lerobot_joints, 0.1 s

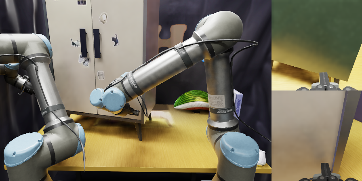R joints -6 -102 -111 -96 42 137, 373 -17 181, 69 -52 -50, -60 -80 0, 0. L joints -46 -126 -73 -118 50 149, 597 515 187, 4 -87 -50, -100 -5 0, 1. Camera -558 -3 582, 96 -1 -28, -1 -100 1
{"right_j1.pos": -6.5, "right_j2.pos": -101.9, "right_j3.pos": -110.7, "right_j4.pos": -96.0, "right_j5.pos": 42.0, "right_j6.pos": 137.3, "right_grip.pos": 0, "left_j1.pos": -45.7, "left_j2.pos": -125.5, "left_j3.pos": -73.3, "left_j4.pos": -118.2, "left_j5.pos": 49.7, "left_j6.pos": 149.3, "left_grip.pos": 1}

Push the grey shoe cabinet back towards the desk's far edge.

{"right_j1.pos": -6.5, "right_j2.pos": -102.1, "right_j3.pos": -110.5, "right_j4.pos": -96.0, "right_j5.pos": 42.0, "right_j6.pos": 137.3, "right_grip.pos": 0, "left_j1.pos": -45.9, "left_j2.pos": -125.7, "left_j3.pos": -73.0, "left_j4.pos": -118.4, "left_j5.pos": 48.8, "left_j6.pos": 146.0, "left_grip.pos": 0}
